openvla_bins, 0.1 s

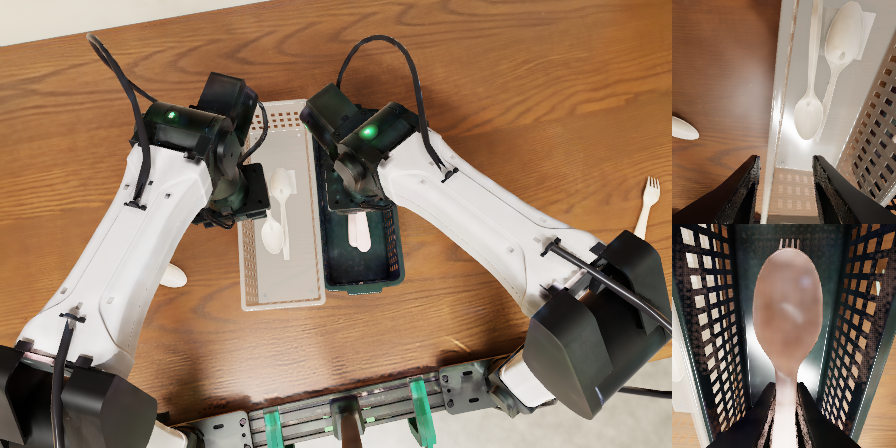R 35 -39 674, -5 17 98, 99 -8 6, 14. L -141 -18 646, -1 24 97, 98 -21 6, 36. Camera 753, 1 -21 -98

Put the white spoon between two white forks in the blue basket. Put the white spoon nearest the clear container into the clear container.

128 130 138 127 128 128 0 121 132 127 128 128 126 100
